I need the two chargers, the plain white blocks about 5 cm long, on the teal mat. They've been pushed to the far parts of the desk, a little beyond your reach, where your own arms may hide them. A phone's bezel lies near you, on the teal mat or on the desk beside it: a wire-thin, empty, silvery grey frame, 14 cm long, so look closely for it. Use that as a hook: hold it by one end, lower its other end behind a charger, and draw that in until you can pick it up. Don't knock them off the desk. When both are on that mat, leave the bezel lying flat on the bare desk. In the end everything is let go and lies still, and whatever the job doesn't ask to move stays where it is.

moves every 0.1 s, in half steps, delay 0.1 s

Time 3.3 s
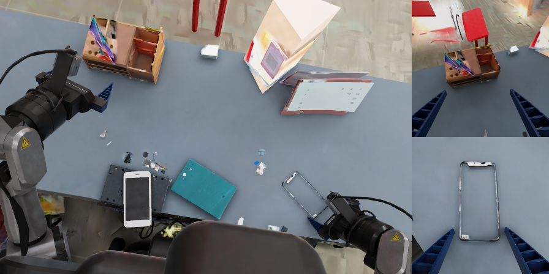C577 R601759252467587537574500567083e594673173 L443698332534560573591500458101e424688227

R498498502
R498498502
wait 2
R498498502500500502467
R498500502500500502467
R500500500500500500480
R500500498500500500483
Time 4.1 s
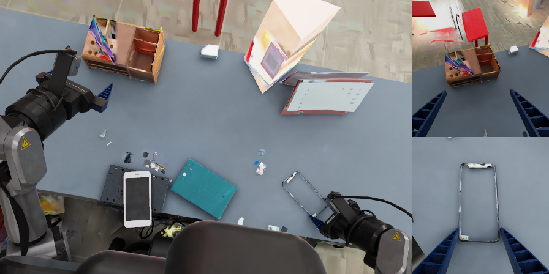C577 R601759253467587537574500567067e594673174 L443698332534560573591500458101e424688227

R500500498500500500483
R502502498500500500483
R500494500 L507502493500504500500
R500484500 L515506486500508498500
R496466500 L533516468502520498500e463488462
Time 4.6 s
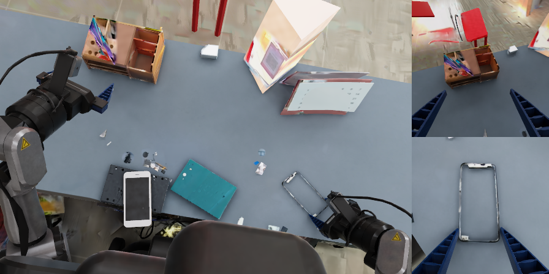C577 R601758253467587537574500567067e593673173 L444698331534560573590500457101e424688226

R492454503500496500490 L547522454504528496500e452482449
R469446514500486502490 L562536430502540496500
R450442522502480502490 L577538421503546494500
R422446535504470504490 L585542414503550492494
R402452544503462506490e535490538 L588542409501552492494e476484469
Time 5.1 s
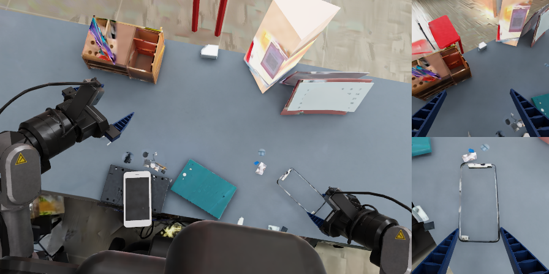C577 R593746256462586534567501574067e597670173 L461704316560554559570499429100e417686215

R385458552503456508490e541492562 L588542409501552492495e474484481
R381462552505452505490 L588544407503554494500
R377464555505452505490 L588544409503552492500
R380464558505454505490 L590542409501552492500
R382464558507454507490e517498615 L588538423501546494500e495500527
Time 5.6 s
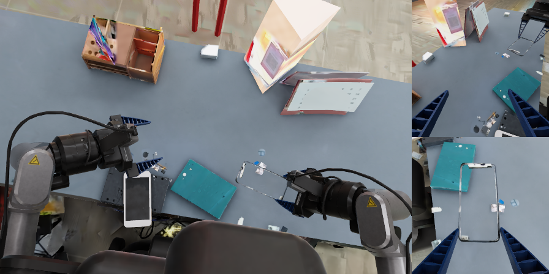C577 R564736267446583518535502594067e602671190 L483715293584548525529499404094e415684212

R382464556505456507490e512490619 L585534436503540494500e496500533
R408472543502462504490 L569532452502528496495
R420474538504468504490 L557526467500520496495
R446482524502480504490e497486563 L539518485502510498500
R466488518502488502490e509476545 L523510493e495498513
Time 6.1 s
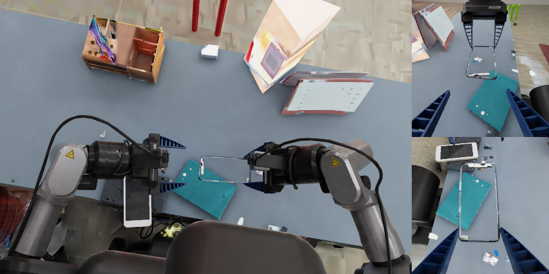C577 R539729278439579502503500600067e602672214 L501723280590544502502500400090e417686218

R493498507500494498490 L510504499e487494510
R496498502 L502502498
hold
hold
hold
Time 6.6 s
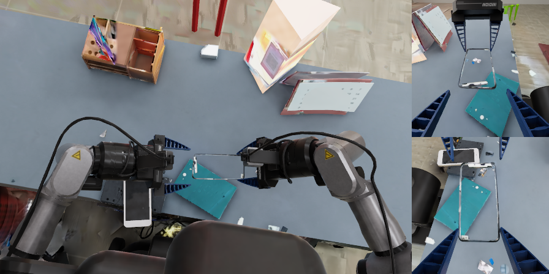C577 R536728280438579499499500600067e603669219 L503723279590544501501501400090e416685219

L508502501
L514504500
L526506501500502502492
L535508504500502502492
L531504504500502500493
L520504502
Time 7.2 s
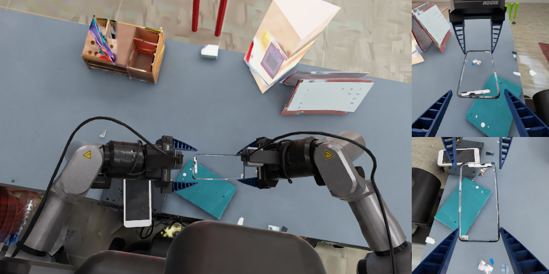C577 R536728280438579499499500600067e603669219 L508725280590545501500500400082e418686221

L510502501
L504500500
hold
hold
L500500500500500502470
